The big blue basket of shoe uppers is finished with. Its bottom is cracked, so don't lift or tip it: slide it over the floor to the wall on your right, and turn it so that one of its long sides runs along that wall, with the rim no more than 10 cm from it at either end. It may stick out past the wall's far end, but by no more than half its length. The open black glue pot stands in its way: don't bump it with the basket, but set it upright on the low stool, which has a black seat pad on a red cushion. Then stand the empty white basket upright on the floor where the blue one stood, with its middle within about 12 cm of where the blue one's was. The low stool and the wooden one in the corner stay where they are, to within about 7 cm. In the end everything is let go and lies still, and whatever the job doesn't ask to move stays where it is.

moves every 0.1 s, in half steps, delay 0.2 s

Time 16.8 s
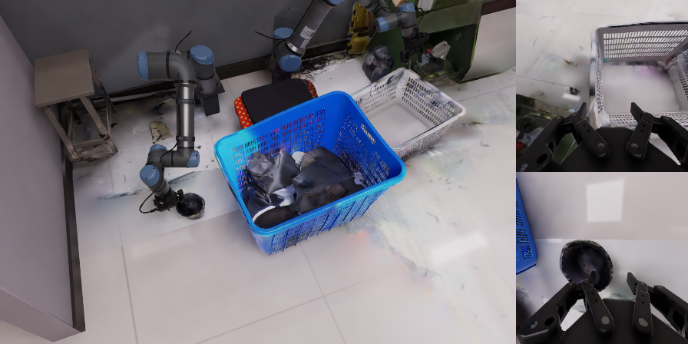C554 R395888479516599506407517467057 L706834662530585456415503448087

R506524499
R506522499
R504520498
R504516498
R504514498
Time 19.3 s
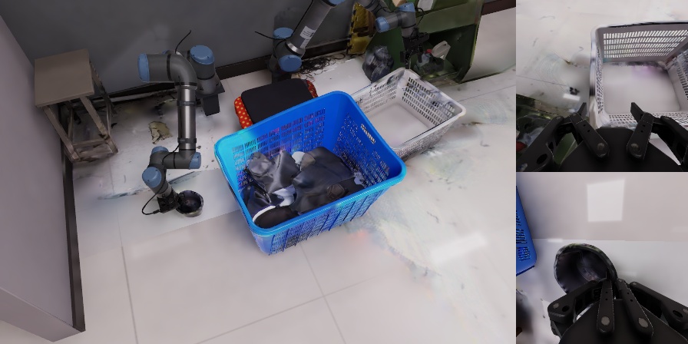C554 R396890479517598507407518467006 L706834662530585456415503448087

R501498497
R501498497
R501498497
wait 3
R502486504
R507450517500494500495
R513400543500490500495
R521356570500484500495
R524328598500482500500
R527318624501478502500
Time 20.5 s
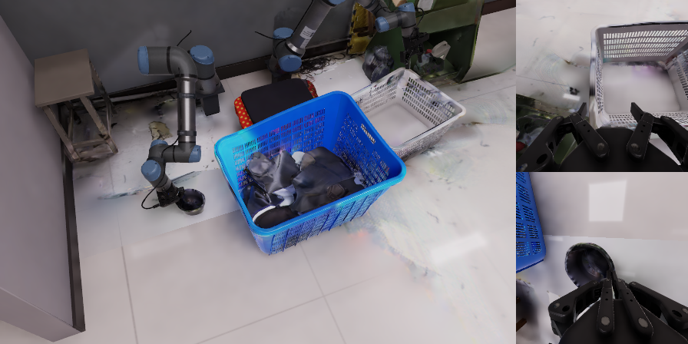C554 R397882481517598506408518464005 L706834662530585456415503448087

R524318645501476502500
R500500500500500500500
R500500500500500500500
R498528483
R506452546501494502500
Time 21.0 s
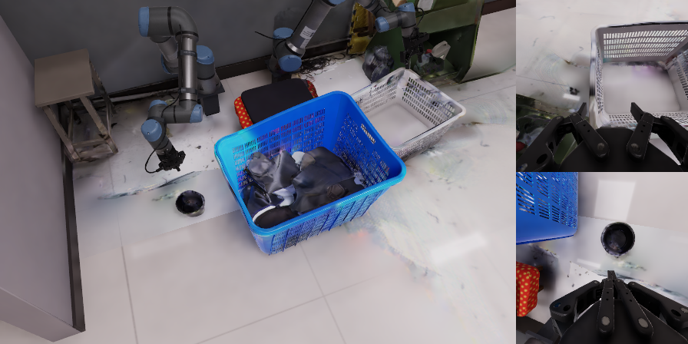C554 R402850500515599508413517454001 L706834662530585456415503448087

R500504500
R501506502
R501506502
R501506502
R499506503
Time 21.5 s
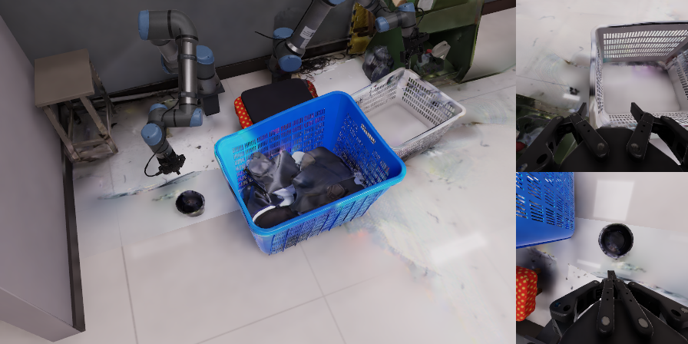C554 R402848502515599508413517453001 L706834662530585456415503448087

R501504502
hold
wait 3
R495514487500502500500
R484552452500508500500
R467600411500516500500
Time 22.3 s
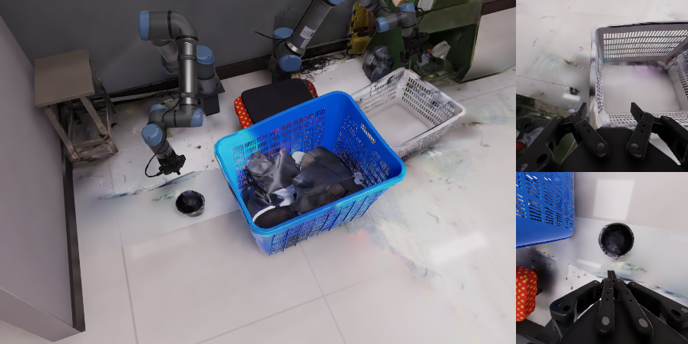C554 R402849502515599508413517453001 L706834662530585456415503448087

R455634393499522498500
R453636403499522498500
R466602434499516498500
R481550469500508500500
R494512492
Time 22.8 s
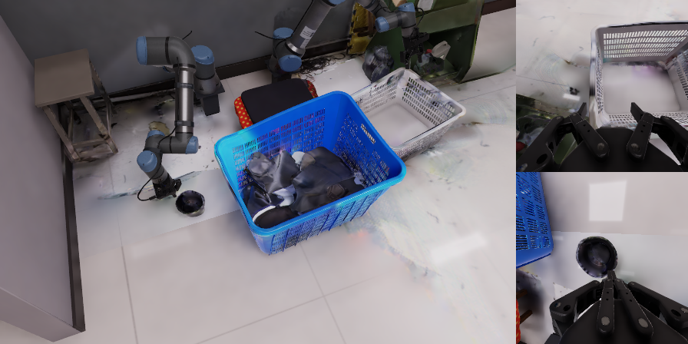C554 R395871485516598506408517464001 L706834662530585456415503448087

R499496498
R499496498
R499496498
R499496498
R499496498
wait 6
R502512499500500500540
R504524500500500500540
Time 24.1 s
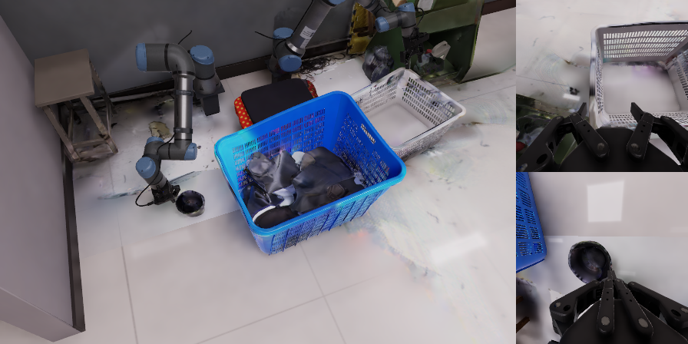C554 R393877481516598506407517467001 L706834662530585456415503448087

R507534501500500500540
R510540502502500499533
R511540503502500499520
R510540502502500499508
R511538503500500500495
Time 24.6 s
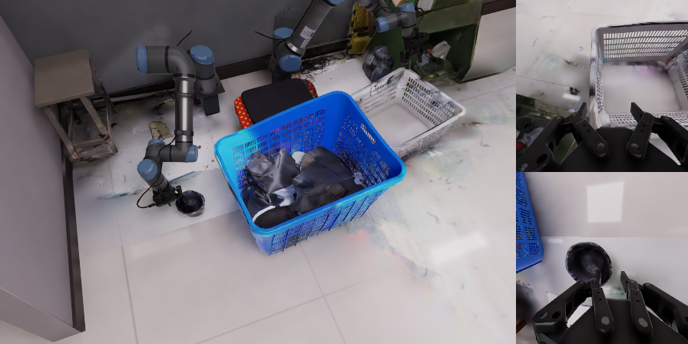C554 R394882481517598505407517467045 L706834662530585456415503448087

R509540504501500502495
R507538505501500502495
R507538505
R508536507
R508534507
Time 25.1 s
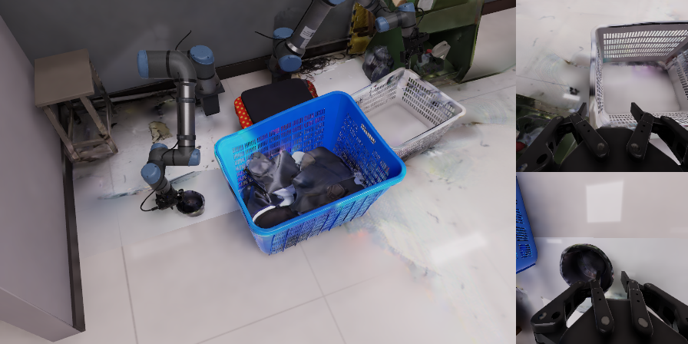C554 R395888481516599505407517467043 L706834662530585456415503448087

R505532506
R505530506
R505526506
R505522506
R505518504502498499460
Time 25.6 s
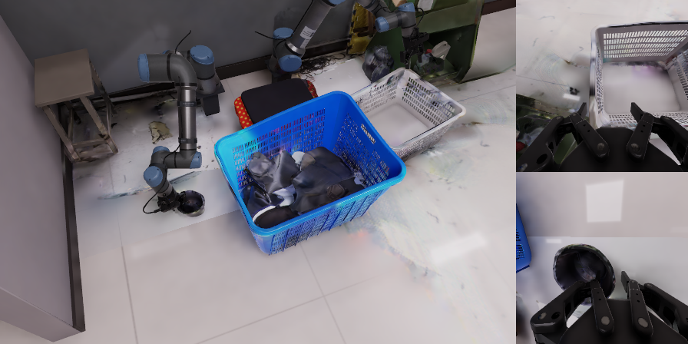C554 R396894481516599505407517467043 L706834662530585456415503448087

R505512504502498499460
R504508503502500499460
R502506504502500499475
R502506504500500500491
R501508502500500500495
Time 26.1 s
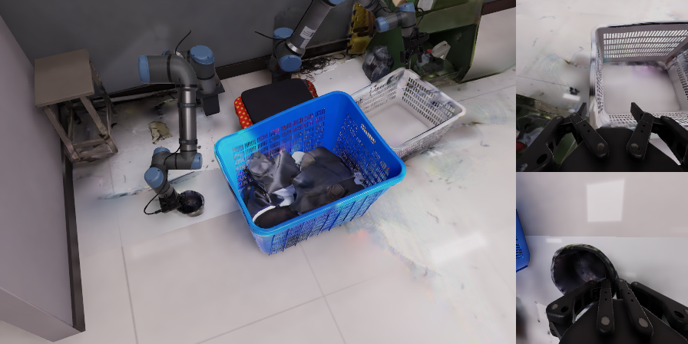C554 R397896482516598506407517467008 L706834662530585456415503448087

R499508503500500500495
R500506504503500501495
R500506504
R500506504
R499506503
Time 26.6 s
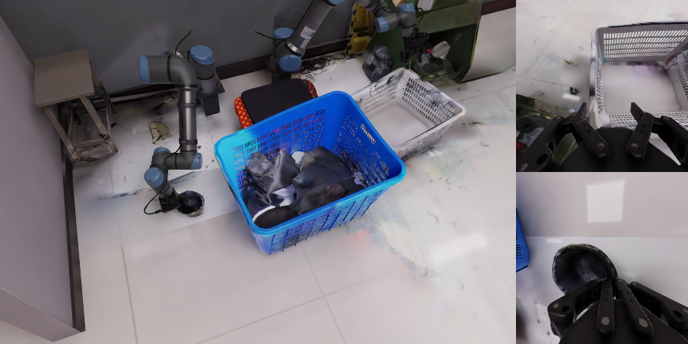C554 R397896481516599505407517467006 L706834662530585456415503448087

R499506503
R499494503
R500482504
R500470504
R502464499
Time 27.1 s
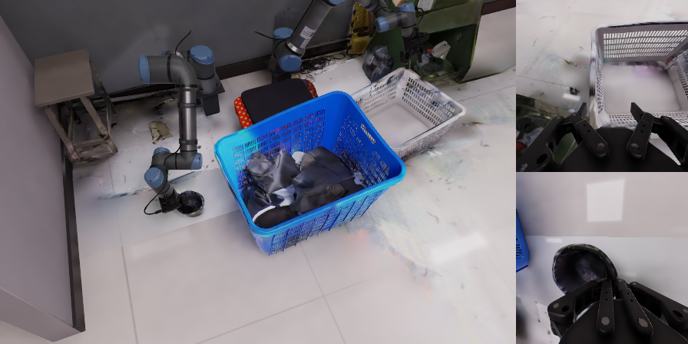C554 R397895482516599506407517467006 L706834662530585456415503448087

R501472497
R502486499
R501492497
R501494497
R501494497
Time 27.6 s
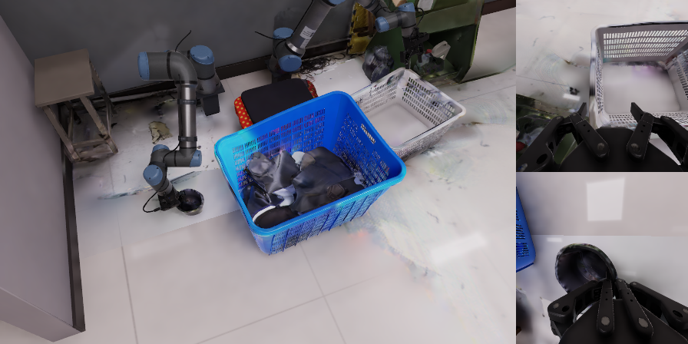C554 R397891482516598507407517467006 L706834662530585456415503448087

R501494497
R501494497
R501496497
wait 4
R503486505
R508452519500496500495
R514402540500490500495
